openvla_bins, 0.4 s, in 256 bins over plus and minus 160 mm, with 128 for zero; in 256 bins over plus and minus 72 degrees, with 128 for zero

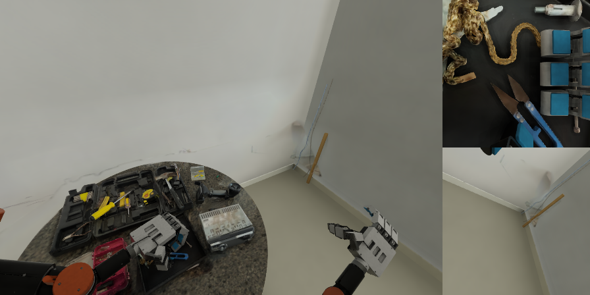R 506 322 737, -11 21 97, -99 3 -12, 142, tips -101 -34 150, -164 -200 127, -135 -219 125, -105 -237 123. L -179 401 681, -2 84 54, 19 -53 83, 18, tips -99 69 133, -89 100 125, -62 113 122, -35 126 115. Base. Camera 719, 0 -83 -55

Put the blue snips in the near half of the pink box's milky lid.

128 128 128 128 128 128 254 128 128 128 128 128 128 128 128 128 128 128 128 128 130 128 128 126 131 33 128 130 127 128 128 128 128 128 128 128 128 128 128 128 128
